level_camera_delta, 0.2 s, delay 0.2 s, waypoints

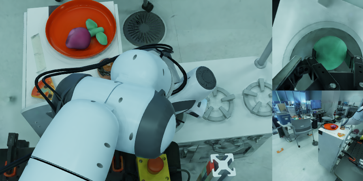R 72 1198 456, -34 94 5, -38 -19 91, 56. Camera 822, 0 91 42, 100 0 0

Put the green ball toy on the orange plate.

R514354482510486489460
